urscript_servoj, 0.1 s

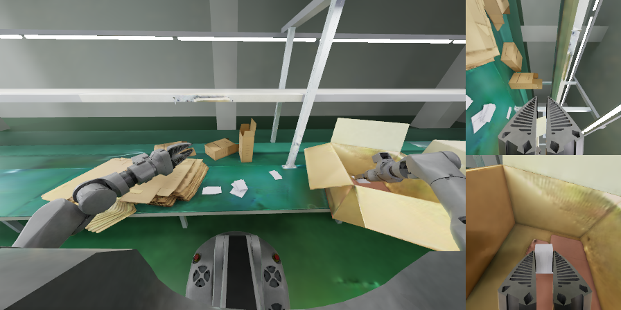R joints -64 -51 10 -67 17 -53 22, 363 -720 105, 65 -28 -71, -22 -96 17, 45. L joints 109 37 -23 -120 -141 30 15, 304 224 326, 85 -53 0, 0 0 100, 23. Base. Head 0 30. Camera -236 26 609, 86 0 -51, 0 -100 0
servoj([-1.1257, -0.8919, 0.1761, -1.1750, 0.2928, -0.9315, 0.3835]) # right
rq_move(159) # right
servoj([1.8985, 0.6486, -0.4040, -2.0948, -2.4566, 0.5169, 0.2563]) # left
rq_move(206) # left
set_base([0.000, 0.000, 0.0000])
set_head([0.0002, 0.5303])

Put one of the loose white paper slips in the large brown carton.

servoj([-1.1248, -0.8942, 0.1475, -1.1358, 0.2799, -0.8956, 0.3977]) # right
rq_move(165) # right
rq_move(203) # left
